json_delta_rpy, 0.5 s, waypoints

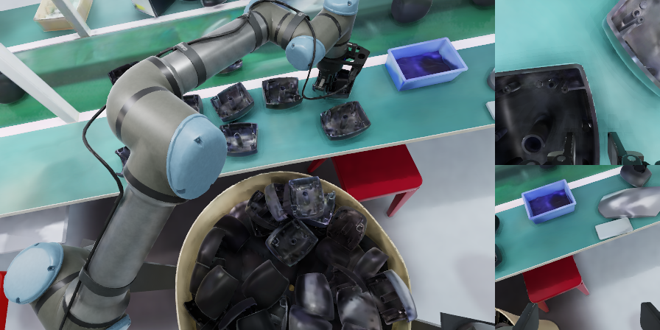R 373 -527 446, 51 3 -86, 1 -100 -4, 87. L 661 -79 42, -2 -7 -100, -95 32 0, 33. Camera 76 -7 766, 37 16 -91, 19 -98 -10

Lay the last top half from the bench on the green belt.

{"left": {"position": {"x": -0.1, "y": 0.0, "z": 0.8}, "rotation": {"roll": 0.0, "pitch": 0.0, "yaw": 0.3}, "grip": 0.00}}
